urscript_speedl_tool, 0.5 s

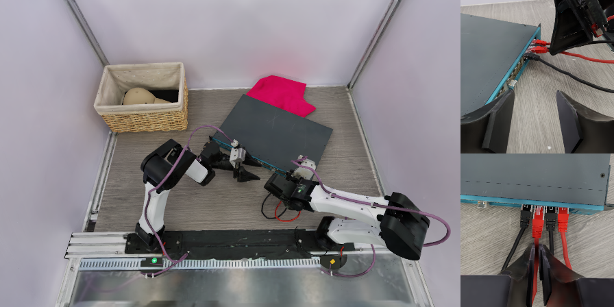R 201 898 371, 23 67 71, 91 11 -40, 4. L 83 871 422, 99 0 -15, -15 0 -99, 49. Camera 951, -2 87 50, 100 3 0

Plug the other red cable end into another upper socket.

speedl(in_tool([0.000, -0.012, 0.007, 0.03, -0.07, 0.11]), a=5) # right
rq_move(255) # right
speedl(in_tool([0.000, 0.000, 0.000, 0.00, 0.00, 0.00]), a=5) # left
rq_move(110) # left
